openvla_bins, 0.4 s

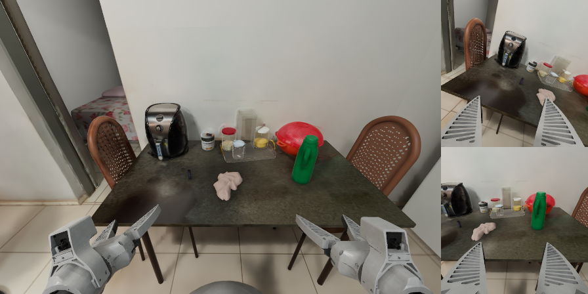R 282 203 498, -2 -14 99, 100 1 2, 119. L -235 195 497, -1 -15 99, 94 -34 -5, 119. Base. Camera 662, -1 -87 -50

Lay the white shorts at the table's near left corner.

128 128 128 128 128 128 253 128 128 128 128 128 128 253 144 127 128
